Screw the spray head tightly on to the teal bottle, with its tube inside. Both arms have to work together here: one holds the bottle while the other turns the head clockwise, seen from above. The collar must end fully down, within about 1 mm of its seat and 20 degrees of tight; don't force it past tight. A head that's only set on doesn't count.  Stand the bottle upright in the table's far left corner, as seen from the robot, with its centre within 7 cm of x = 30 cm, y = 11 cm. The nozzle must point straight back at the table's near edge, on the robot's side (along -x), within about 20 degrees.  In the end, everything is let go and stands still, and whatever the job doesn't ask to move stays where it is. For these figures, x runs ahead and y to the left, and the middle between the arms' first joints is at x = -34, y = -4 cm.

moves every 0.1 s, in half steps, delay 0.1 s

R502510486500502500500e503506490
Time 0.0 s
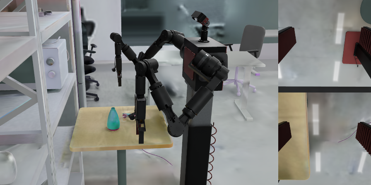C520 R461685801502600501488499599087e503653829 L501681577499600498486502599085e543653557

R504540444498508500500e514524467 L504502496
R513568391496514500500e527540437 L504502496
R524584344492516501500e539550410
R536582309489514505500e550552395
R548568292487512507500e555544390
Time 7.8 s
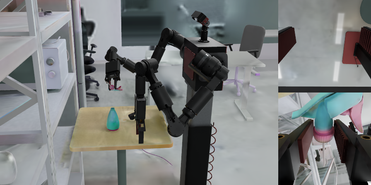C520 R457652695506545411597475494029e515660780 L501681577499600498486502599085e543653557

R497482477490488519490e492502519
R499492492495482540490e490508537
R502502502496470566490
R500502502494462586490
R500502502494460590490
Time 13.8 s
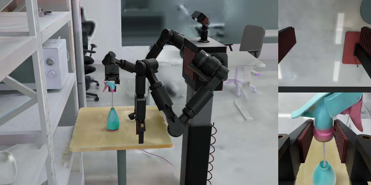C520 R458657692508540409400499491029e509661811 L501681577499600498486502599085e543653557

R498526496
R500528496
R500528496
R500530498
R500530500
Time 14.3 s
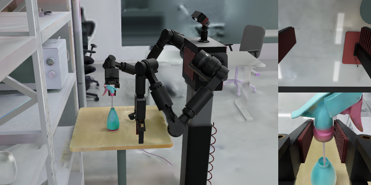C520 R457664691508540409400499491029e511663811 L501681577499600498486502599085e543653557

R500528500
R500528500
R500530500
R500530500
R500528500
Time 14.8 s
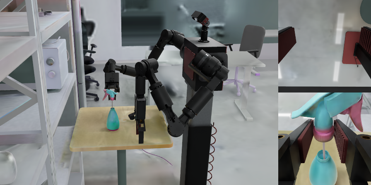C520 R457671691508540409400499491029e514664811 L501681577499600498486502599085e543653557

R500526500
R502518500
R502516500
R500518500
R500518500
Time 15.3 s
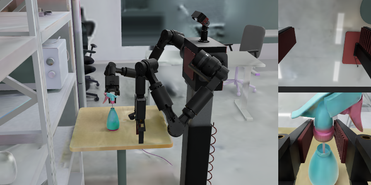C520 R457676691508540409400499491029e516666811 L501681577499600498486502599085e543653557

R500516500
R500516500
R500516500
R500514500
R500512500
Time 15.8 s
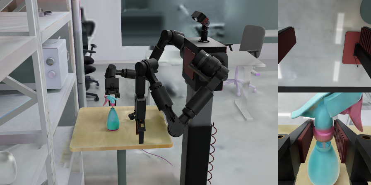C520 R457680691508540409400499491029e517666811 L501681577499600498486502599085e543653557

R500510500
R500510500
R500510500
R500508500
R500508500
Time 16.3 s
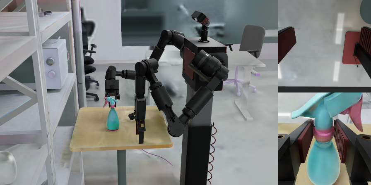C520 R457682691508540409400499491029e518667811 L501681577499600498486502599085e543653557

R500506500
R500506500
R500506500
R500504500
R500504500
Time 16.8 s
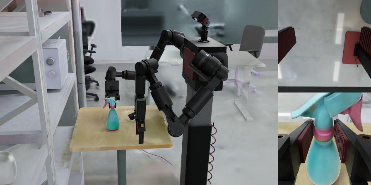C520 R457683691508540409400499491029e518667811 L501681577499600498486502599085e543653557

R500506500
R500506500
R500506500
R500504500
R500504500
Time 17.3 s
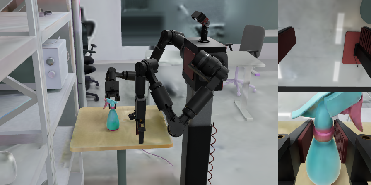C520 R457685691508540409400499491029e518667810 L501681577499600498486502599085e543653557

R500506500
R500506500
hold
hold
hold
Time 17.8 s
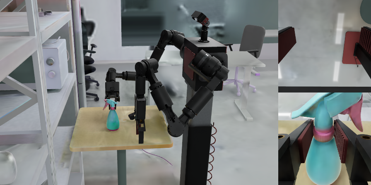C520 R457686690508540409400499491029e519667810 L501681577499600498486502599085e543653557

hold
hold
R500500500500502500514
R500500500500502500506
R500500502500500500505
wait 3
R500510500500500500510
R500518500500500500510
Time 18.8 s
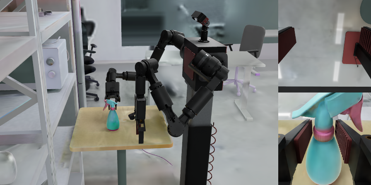C520 R457686691507540409400499492036e519668810 L501681577499600498486502599085e543653556

R500522500500500498518 L500500500500500500463e510480467
R500522500500500498512 L500500500500500500463e513472455
R500522500500500500518 L501500494498500500471
R500522498498500500512 L500500500500500500490
R502522496496500500520 L500500504502500500505e513472461
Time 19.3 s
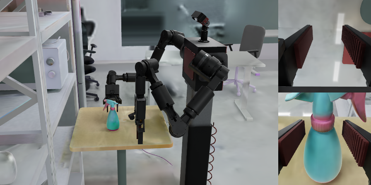C520 R457692691507540409400499492060e520668810 L501681577499600498486502599044e545650551

R503522494496502498514 Le516464451
R502512496496502498510 L502500496
R500512498496500500514
R500514496496500500512 Le510474469
R500514496496500500510 Le510468463
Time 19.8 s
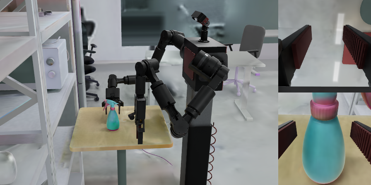C520 R457696689507537407400499492081e523669808 L501681578499600499486501599046e546647547

R500512496
R500512498496500498500
R500510498
R500508498496500500500 Le506478479
R500508496 Le507478477
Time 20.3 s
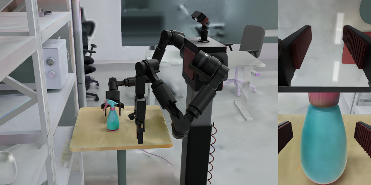C520 R457699689508534406400499491083e523670807 L501681578499600499486501599046e547644543

R500508496
R500508498498500500500
R500506498
R500506498498502498500
R500504500
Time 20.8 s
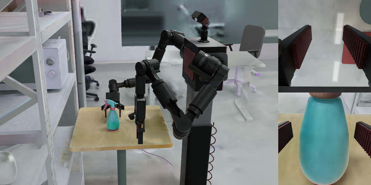C520 R457701688507533406400499492083e524670806 L501681577499600498486502599046e548642541

R500504500498500500500 Le503488488
R500504498 Le503486488
R500504498
R500504498498500500500
R500504500
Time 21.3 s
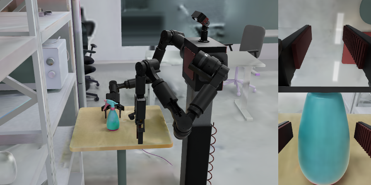C520 R458702688507532405400499492083e524670805 L501681577499600498486502599046e548640540

R500504500
R500504498498500500500
R500504498
R500504498
R500504498498500500500
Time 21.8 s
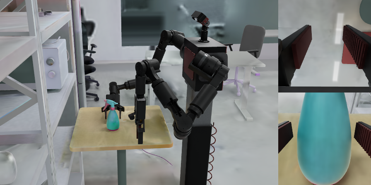C520 R458703688508531405400499492083e525670805 L501681577499600498486502599046e548640540

hold
R500500500498500500482
R498500502498500500482
R500500500500500500486
R500500500500500500495
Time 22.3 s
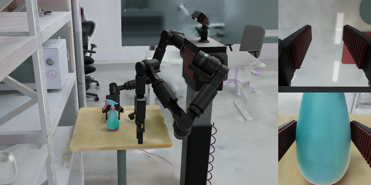C520 R457704688507529405400499492071e525670804 L501681577499600498486501599046e548640540

R500500500500500500495
R500500500500500500495
R500500500500500500505
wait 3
L498502504e496500504
L488506519502500498500e484504512
L473510541507498495500e471508527
L460514566513498493500e455510541
L450516587515498494500e445512554
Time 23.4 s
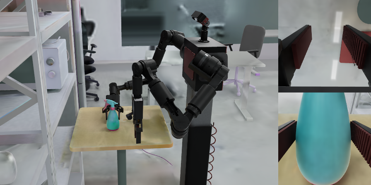C520 R457704688507529405400499492071e525670804 L496683584502600503485498599046e542641545

L442516606515498492500e434508567
L435512625515500490500e422500580
L433506641513500489500e417492593
L434498653511502489500e415482605
L437490662509504491500e416470615
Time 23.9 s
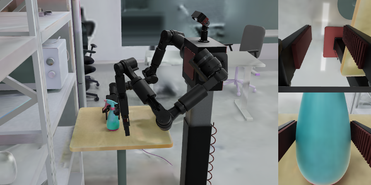C520 R457704688507529405400499492071e525670804 L481686616511598515483487598046e525639566

L441480664507502493500e420458622
L447472665503502494500e427444628
L451464661498502496500e434430633
L458458654494502499500e446420635
L463452643492500503500e461412630
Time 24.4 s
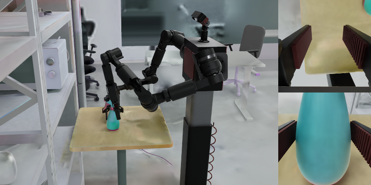C520 R457704688507529405400499492071e525670804 L468679657516597515483487598046e508626596

L467448627489498507500e476408624
L471444611487498509500e489408617
L475444598489496511500e500410609
L476444584488494513500e509418596
L478446568488494515500e516426584
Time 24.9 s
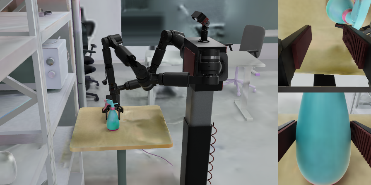C520 R457704687507529405400499492071e525670804 L460666683509599506479496598046e505605624

L482450552490494513500e520438569
L486458539493496511500e518452552
L489468527495496509500e516466536
L494480517497498506500e510480519
L497492508e503492506
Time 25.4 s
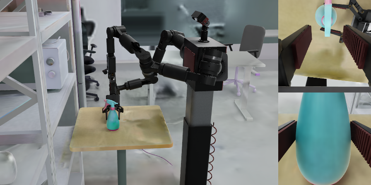C520 R457704687507529405400499492071e525670804 L457657692500600500475500597046e508593637

hold
hold
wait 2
L500542500e497536492
L502618498e500598484
L508638497500498500500e504614482
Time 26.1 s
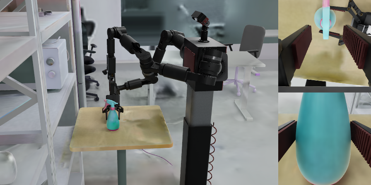C520 R457704687507529405400499492071e525670804 L456667692499600500475500597046e509597637

L510580499e505566491
L506522501
hold
hold
hold
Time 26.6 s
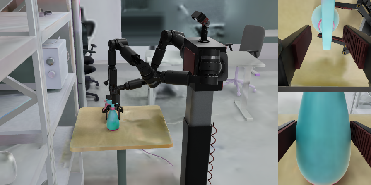C520 R457704687507529405400499492071e525670804 L458677693499600500475500597046e509608636

hold
L500500500500500500466
L500500500500500500466
L500500500500500500475
L500500500500500500494
hold
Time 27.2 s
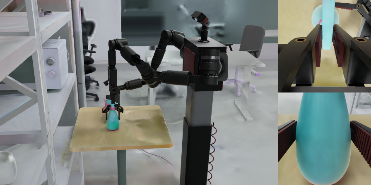C520 R457704687507529405400499492071e525670804 L458677693499600500475500597015e509608636

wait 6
L500500500500512500500
L500502500500526500500
L500504500500542500500
L500504500500554500500
L500502500500556500500
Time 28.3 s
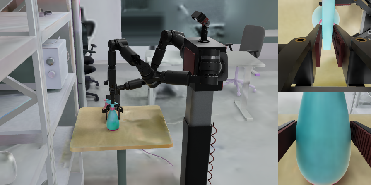C520 R457704688507529405400499492071e525670804 L458677693499600500505500600015e509608635

L500500500500556500500
L500500502500558500500e495486491
L500502502500558500500e495484491
L498502500500556500500
L498502500500556500500
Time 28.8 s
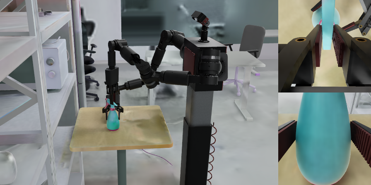C520 R457704688507529405400499492071e525670804 L458678692499600500557500582015e508607634

L498502502500556500500
L500504502500556500500
L500502502500556500500
L500500502500558500500
L500500500500558500500
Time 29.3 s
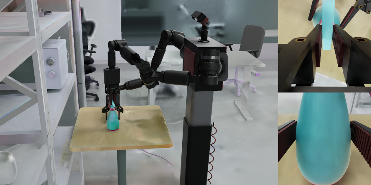C520 R457704688507529405400499492071e525670804 L457678692499600500592501540015e508606633

L500500502502556500500e495490489
L500500502502556500500e495488489
L498500500500558500500
L500500500500558500500
L500500500500500500500
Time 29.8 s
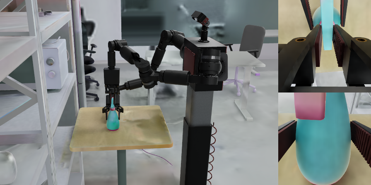C520 R457704688507529405400499492071e525670804 L457678692499600500599501487015e507604632

L500500500500500500500
L502500502500518500500
L500500502500506500500
hold
L502500502500514500500
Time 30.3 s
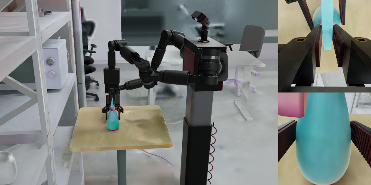C520 R457704688507530405400499492071e525670804 L457678692499600500599501487015e507604632

L502500502500524500500
L500500500500540500500
L500500500500552500500
L500500500500500500507
L500500500500500500500
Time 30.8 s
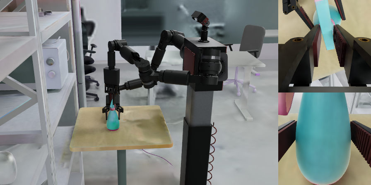C520 R457704688507530405400499492071e525670804 L457678692499600500595501468017e507604632

L500500500500516500500
L500500500500510500500
hold
hold
R500500500500500500514
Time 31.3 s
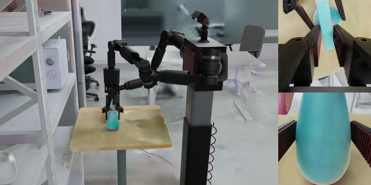C520 R457704688507529405400499492071e525670804 L457678692499600500593501463017e507604632

R500500500500500500514
R500500500500500500511
R500500500500500500505
hold
hold
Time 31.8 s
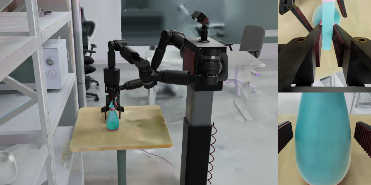C520 R457704688507529405400499492083e525671805 L457678692499600501592501461015e507604632

hold
R498488518496500500500
R498476536490500499500
R496464552486500500500
R495458564484500500500
R492458568482500498500
R492458568482502498500
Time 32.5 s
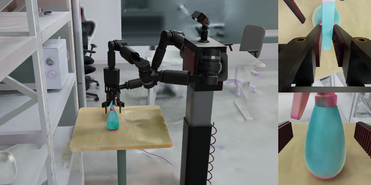C520 R457694700508517402400499491083e526671809 L457678692499600501592501461015e507604632

R493464558486502498500
R496470550488500499500
R497482528494500499500
R497496510
hold
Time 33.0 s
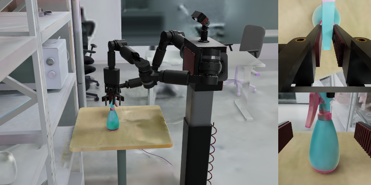C520 R456688709508509401400499492083e527672813 L457678692499600501592501461015e507604632

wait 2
L500492500
L500482500
L504472498
L506464497
L504476498500520500500
L500492498500540500500
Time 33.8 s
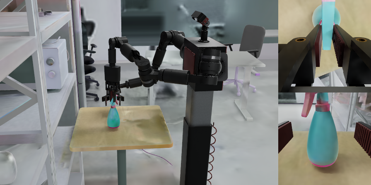C520 R456688709508509401400499492083e527672813 L458673692499600500589501455015e507602631

L500500500500564500500
L500500500500582500500
L500500500500586500500
L498498500500586500500
L498498500500568500500
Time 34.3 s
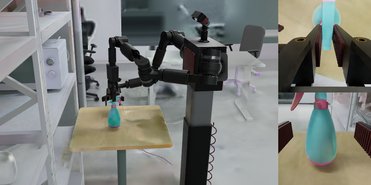C520 R456688709508509401400499492083e527672813 L459673692499600500535500406015e507601631

L500500500500548500500
L500500500500524500500
Le498490496
Le498490496
L496498498
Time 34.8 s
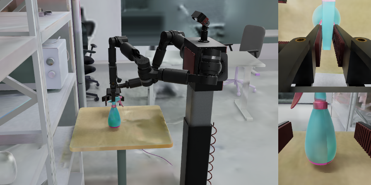C520 R456688709508509401400499492083e527672813 L459673692500600500514500401015e506600630

hold
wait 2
L488502484e497498494
L456508449500502500500e492494481
L419512402498504500500e488490466
L397512363498504498500e487486456
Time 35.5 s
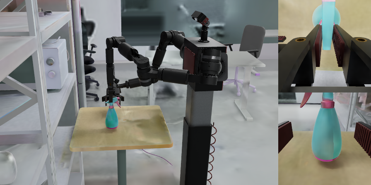C520 R456688709508509401400499492083e527672813 L450674683500600500510500400015e505598626

L399510349500502500500e485484452
L415506363502500502500e487488452
L446502407e493492469
L479500459e499496492
L497500492
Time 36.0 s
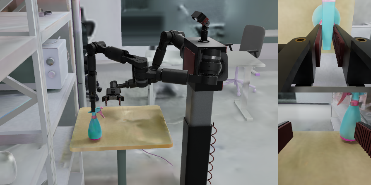C520 R456688709508509401400499492083e527672813 L432675655499600500509500400015e502596617

hold
hold
hold
hold
L498502500
L500506500
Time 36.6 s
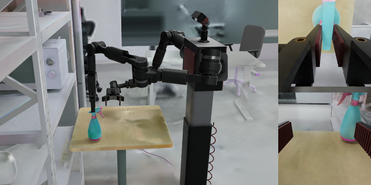C520 R456688709508509401400499492083e527672813 L433675655499600500508500400015e502596617

L500506500
L500506500
L500504500
L500504500
L498506500
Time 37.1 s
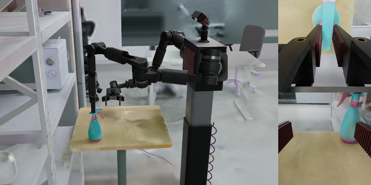C520 R456688709508509401400499492083e527672813 L433677655499600500508500400015e502597617

L498506500
L500506500
L500506500
L500506500
L500504500
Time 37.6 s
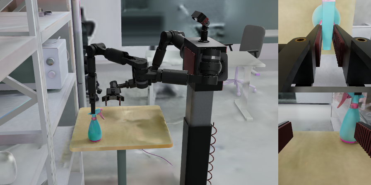C520 R456688709508509401400499492083e527672813 L433678655499600501508501400015e502598617

L500504500
L500504500
hold
hold
hold
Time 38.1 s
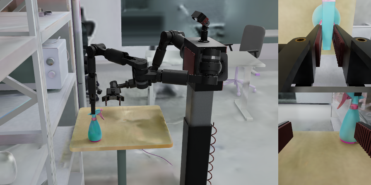C520 R456688709508509401400499492083e527672813 L433678655499600500508500400015e502598617

hold
L500502500500500500534
L500500500500500500534
L500500500500500500526
L500500500500500500508
hold
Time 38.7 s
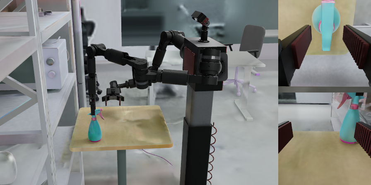C520 R456688709508509401400499492083e527672813 L433679655499600500508500400046e502598617

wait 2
L500486500
L500472500
L500452500
L502440500
L508436499
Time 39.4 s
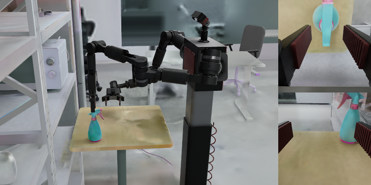C520 R456688709508509401400499492083e527672813 L433671655499600500508500400046e502594617

L513438495
L513454493
L511466495
L506482499
L500494500
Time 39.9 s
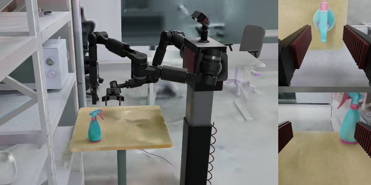C520 R456688709508509401400499492083e527672813 L436660654499600500508500400046e502590614

hold
hold
hold
hold
hold
